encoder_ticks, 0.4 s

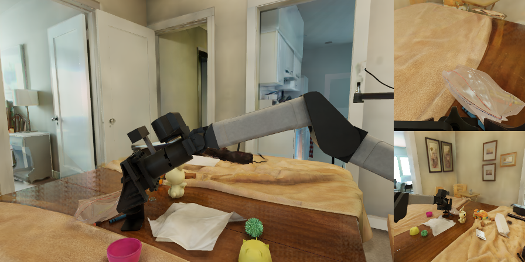R joints 17 154 137 -13 -20 -10, 649 250 60, 68 57 -46, 63 -77 -1, 74. Camera 202 555 285, 60 -79 -11, -80 -60 -2
2239,3800,3609,1905,1819,1933,74

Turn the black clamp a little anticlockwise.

2226,3687,3479,1917,1809,1927,74
